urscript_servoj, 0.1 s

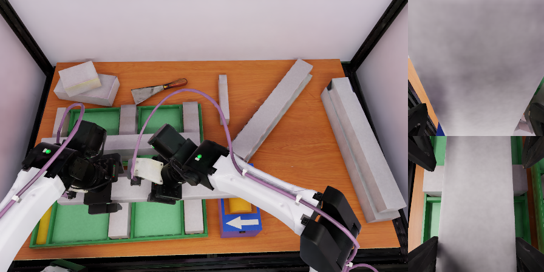R joints 55 110 91 -42 -22 -32, 225 118 151, -4 59 -81, 100 4 -2, 60. L joints -15 75 62 -68 14 -108, 220 204 148, 8 -27 -96, 100 5 7, 88. Camera -6 1 870, 47 -2 -88, 0 -100 2
servoj([0.9602, 1.9151, 1.5904, -0.7301, -0.3801, -0.5625]) # right
rq_move(81) # right
servoj([-0.2592, 1.3076, 1.0740, -1.1888, 0.2444, -1.8936]) # left
rq_move(1) # left

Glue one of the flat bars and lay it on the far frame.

rq_move(98) # right
rq_move(118) # left
